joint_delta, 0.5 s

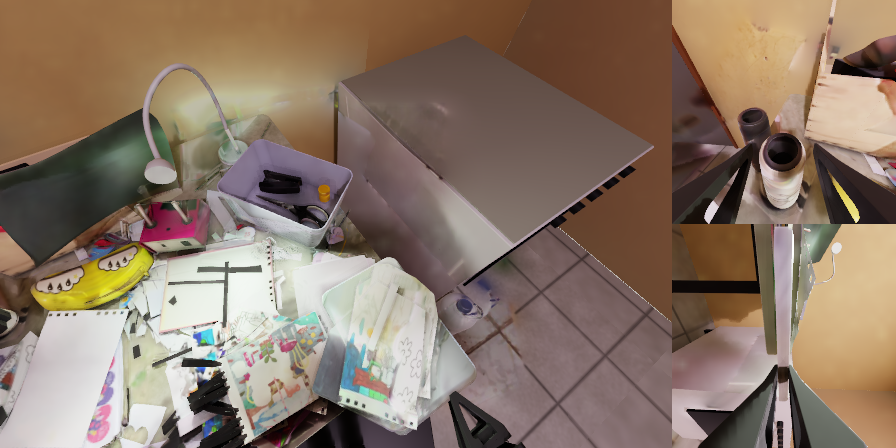R joints 41 32 31 -79 89 -59 13, 189 -181 18, 87 50 -4, 4 2 100, 12. L joints -36 -49 10 87 77 33 24, 327 674 91, 63 74 -23, 76 -65 0, 68. Torso joints 20. Base. Camera 218 24 565, 50 -1 -86, -1 -100 1

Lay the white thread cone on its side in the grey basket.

R500500500500500500500488 L500499495497500500500473
